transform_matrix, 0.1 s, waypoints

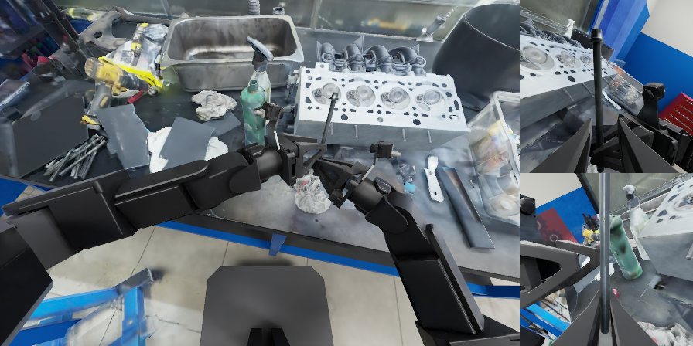R 447 -99 160, 68 74 -5, 64 -62 -46, 9. L 457 -88 206, 38 -92 -5, -81 -36 45, 28. Base. Camera 219 24 515, 50 0 -87, 0 -100 -1
right matrix: 0.370 0.638 0.675 0.447 -0.282 -0.615 0.736 -0.099 0.885 -0.463 -0.047 0.160; gripper: 0.009
left matrix: 0.437 -0.814 0.381 0.457 0.131 -0.362 -0.923 -0.088 0.890 0.454 -0.051 0.206; gripper: 0.028
base: 0.000 0.000 0.000

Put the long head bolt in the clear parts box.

right matrix: 0.395 0.613 0.684 0.449 -0.279 -0.629 0.725 -0.103 0.875 -0.478 -0.078 0.158; gripper: 0.000
left matrix: 0.438 -0.811 0.388 0.446 0.132 -0.369 -0.920 -0.069 0.889 0.454 -0.054 0.205; gripper: 0.030
base: 0.000 0.000 0.002
